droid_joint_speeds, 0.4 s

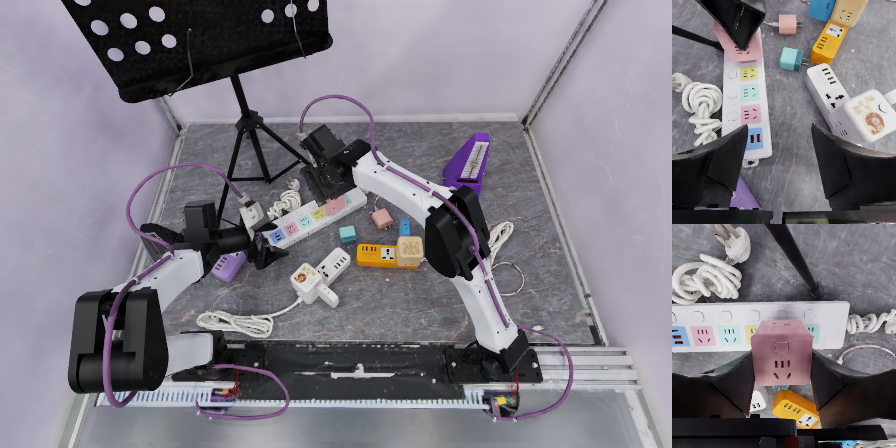R joints 43 132 120 -47 8 9, 405 56 95, 44 25 -86, 52 -85 2, 59. L joints 2 75 28 1 59 41, 275 178 98, 39 -85 -36, -91 -42 2, 75. Camera -108 15 850, 49 3 -87, 1 -100 -3

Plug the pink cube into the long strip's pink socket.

[0.00, 0.02, 0.02, -0.01, 0.00, 0.00, 0.47, 0.00, 0.00, 0.00, 0.00, 0.00, 0.00, 0.15]
